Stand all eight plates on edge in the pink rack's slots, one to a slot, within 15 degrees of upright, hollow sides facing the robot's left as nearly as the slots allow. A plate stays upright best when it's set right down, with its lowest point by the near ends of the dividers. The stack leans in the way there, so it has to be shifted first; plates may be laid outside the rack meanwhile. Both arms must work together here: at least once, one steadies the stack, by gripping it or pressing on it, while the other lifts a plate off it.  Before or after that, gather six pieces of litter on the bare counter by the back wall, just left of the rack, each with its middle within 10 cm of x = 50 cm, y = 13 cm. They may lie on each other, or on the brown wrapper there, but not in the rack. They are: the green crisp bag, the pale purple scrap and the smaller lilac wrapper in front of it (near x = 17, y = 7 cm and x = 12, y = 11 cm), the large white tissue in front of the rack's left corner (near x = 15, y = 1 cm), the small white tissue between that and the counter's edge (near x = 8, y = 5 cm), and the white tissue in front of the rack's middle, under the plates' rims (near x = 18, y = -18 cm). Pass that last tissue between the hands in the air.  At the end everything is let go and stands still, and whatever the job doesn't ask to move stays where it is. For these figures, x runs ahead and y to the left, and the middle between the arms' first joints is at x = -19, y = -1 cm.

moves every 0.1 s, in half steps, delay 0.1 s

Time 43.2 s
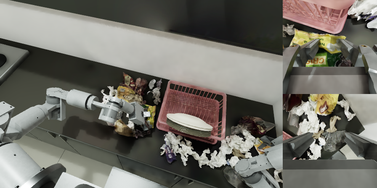C555 R646708303502600499544498410076e601676283 L513732359546588513507511401052e399666362

L471416560508506497490e470462528
L485432589508508497490e472462526
L498450607508508497490
L517472620508506497490
L534492628508506497490
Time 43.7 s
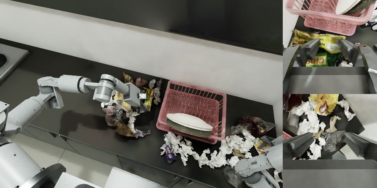C555 R646708303502600499544498410076e601676283 L509714381549586517501518402052e394656369

L542502629508508497490
L542504629508506497490
L540514613505504497490e552492502
L540524597505504497490e559500497
L537538568
